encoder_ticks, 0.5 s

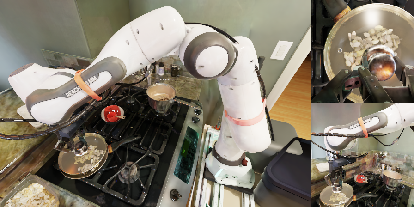R joints 14 24 12 -93 -3 108 20, 568 261 160, -19 -2 -98, -9 100 0, 44. Camera 156 477 699, 28 -70 -66, -93 -37 0
2204,2321,2181,988,2019,3276,2275,44

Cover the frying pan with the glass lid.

2202,2322,2181,950,2016,3334,2276,3
